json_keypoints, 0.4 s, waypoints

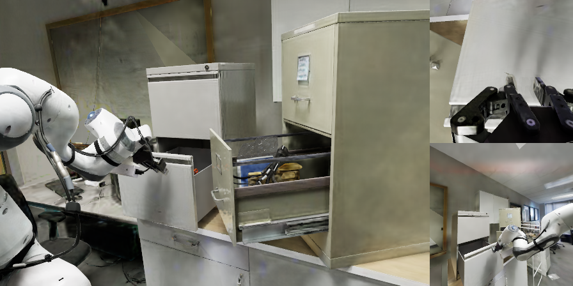R 546 179 290, 70 -5 -72, 5 100 -2, 34. Camera -198 -579 634, 80 55 -23, 55 -83 -6
{"arm": {"points": [462.7, 185.4, 375.5, 544.9, 152.3, 290.1, 547.7, 206.6, 289.1]}}

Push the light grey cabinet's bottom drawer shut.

{"arm": {"points": [525.2, 197.4, 372.8, 609.3, 166.1, 288.5, 611.8, 221.0, 288.5]}}
